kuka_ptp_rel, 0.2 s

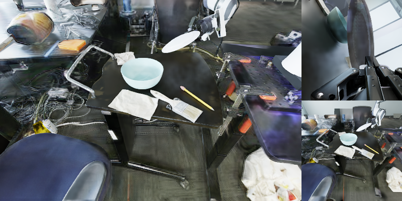R joints -57 65 -17 -96 73 70 -51, 356 -320 109, 66 75 -1, 35 -30 89, 4. Camera 439 463 386, 10 -71 -70, -99 -13 -1

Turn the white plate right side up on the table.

PTP_REL {A1 0.98, A2 0.36, A3 -1.01, A4 0.24, A5 0.53, A6 -0.74, A7 14.81}
GRIP(0.0)
